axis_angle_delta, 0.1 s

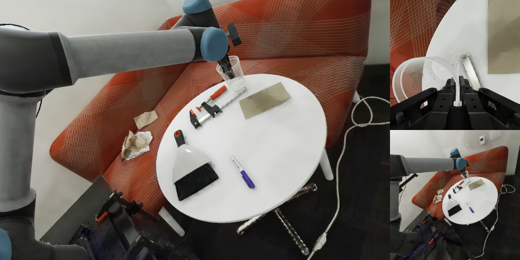R 797 80 92, 8 9 -99, -67 -73 -12, 5. Camera 365 -522 580, 22 73 -65, 63 -61 -47

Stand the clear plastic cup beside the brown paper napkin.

rotation: 0.99 0.13 0.05 0.1; gripper: 4.5
